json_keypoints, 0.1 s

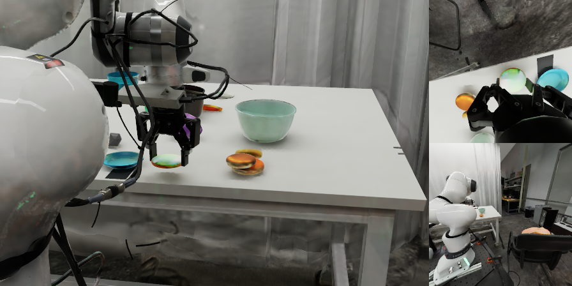R 661 -219 34, 0 0 -100, 54 84 0, 71. Camera -411 -131 442, 93 -16 -33, -17 -99 0
{"arm": {"points": [661.1, -218.9, 153.8, 636.8, -257.2, 33.8, 685.4, -180.7, 33.8]}}

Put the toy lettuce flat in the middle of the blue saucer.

{"arm": {"points": [696.2, -185.0, 153.6, 684.0, -207.6, 33.7, 708.2, -163.0, 33.6]}}
